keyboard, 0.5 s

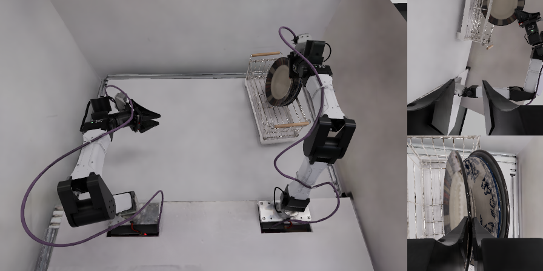R 384 700 709, 4 57 82, 99 -14 4, 6. L -181 708 466, 75 38 54, 29 -92 25, 36. Camera 976, 0 87 48, 100 0 0

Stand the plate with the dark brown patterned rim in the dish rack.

R> f11 x6
